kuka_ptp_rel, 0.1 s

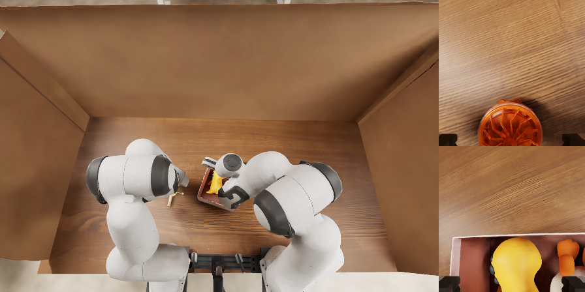R joints 25 19 4 -148 -19 182 114, 401 26 121, 21 16 -96, -32 -92 -23, 77. L joints 0 25 1 -155 -16 179 81, 373 281 39, -1 0 -100, -32 -95 0, 78. Camera 25 13 1223, 42 2 -91, 2 -100 -1

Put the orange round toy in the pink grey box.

R: PTP_REL {A1 -3.65, A2 -1.43, A3 3.11, A4 -1.18, A5 1.59, A6 -1.56, A7 -1.70}
R: GRIP(77.4)
L: PTP_REL {A1 0.17, A2 0.57, A3 -0.23, A4 0.18, A5 -0.02, A6 0.41, A7 0.00}
L: GRIP(78.0)
